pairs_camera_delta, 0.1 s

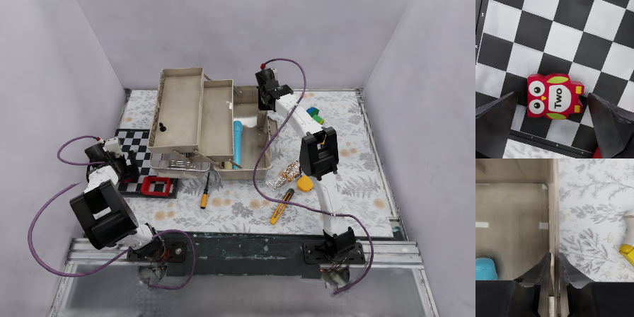R 117 -220 1102, 0 -23 97, 100 -2 -1, 10. L -438 60 1028, -16 -11 98, 96 -25 13, 83. Camera 947, -2 -52 -86

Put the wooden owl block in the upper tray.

R: position x=+31 y=+19 z=+12 rotation rx=-3.1 ry=+4.9 rz=+2.6 grip=-10 | L: position x=+1 y=+1 z=+0 rotation rx=-0.3 ry=+0.4 rz=+0.4 grip=+1
